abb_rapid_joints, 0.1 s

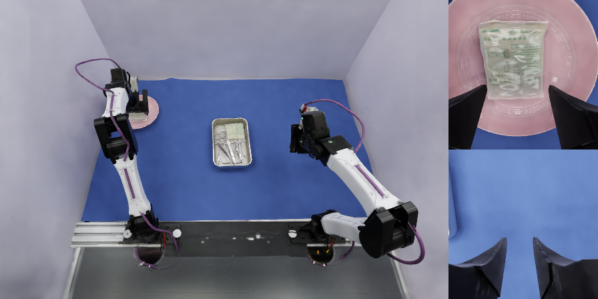R joints 18 67 54 -36 11 13, 294 -235 153, 66 2 -75, 2 -100 -1, 38. L joints 15 137 119 -45 5 7, 529 438 39, 46 4 -89, 10 -99 1, 86. Camera -176 54 952, 49 -2 -87, 0 -100 2
T_ROB_R: MoveAbsJ [17.7,67.1,54.1,-36.4,11.0,12.8], vmax, fine, tool0;
T_ROB_R: g_MoveTo 37.9;
T_ROB_L: MoveAbsJ [15.1,136.9,119.4,-44.6,5.2,7.4], vmax, fine, tool0;
T_ROB_L: g_MoveTo 85.6;

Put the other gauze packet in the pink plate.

T_ROB_R: g_MoveTo 37.7;
T_ROB_L: MoveAbsJ [12.8,129.6,120.1,-51.5,4.1,5.4], vmax, fine, tool0;
T_ROB_L: g_MoveTo 85.8;
